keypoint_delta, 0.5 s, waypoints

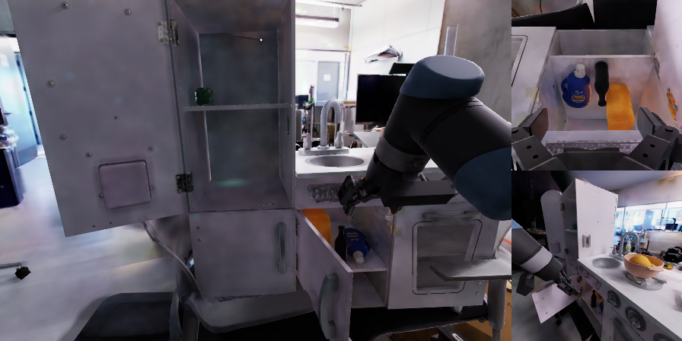R 225 212 489, 0 82 57, -100 0 -1, 85. Camera 152, -1 24 97, 100 4 0

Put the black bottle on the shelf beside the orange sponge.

done
